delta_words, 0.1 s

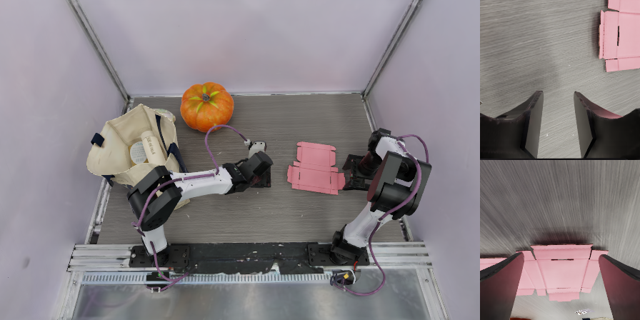R 397 924 447, -2 100 -2, -19 -3 -98, 87. L 74 888 430, 39 73 56, 92 -33 -21, 37. Camera 962, -2 87 50, 100 2 0

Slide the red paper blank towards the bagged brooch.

R right 2 down 12 away 1 tipaway 1 ccw 2 open 1 L right 0 close 1
